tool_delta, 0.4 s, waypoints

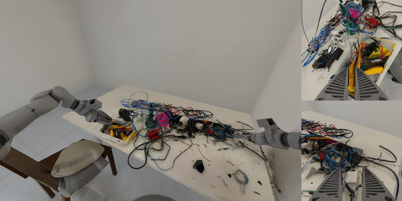R 557 562 558, -13 65 75, 98 0 18, 62. L -273 518 640, 51 77 38, 18 34 -92, 16. Base. Camera 617, 0 49 87, 100 0 0

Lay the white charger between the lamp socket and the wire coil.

R473496518495500504501 L517497488521499476484 B500500500
